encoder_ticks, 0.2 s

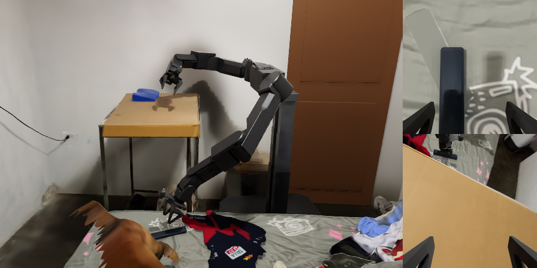R joints -96 49 88 -84 -49 56 10, 499 -151 142, 25 75 -61, 86 12 49, 70. L joints 46 -40 -85 54 97 25 -12, 531 402 -315, 55 14 -82, 26 -97 0, 70. Camera 530 1783 585, -10 -93 -34, -99 11 0
950,2606,3045,1093,1489,2688,2160,70,2576,1595,1084,2664,3149,2338,1908,70

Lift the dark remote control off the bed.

950,2606,3045,1093,1489,2688,2160,70,2553,1582,1087,2684,3152,2341,1931,70
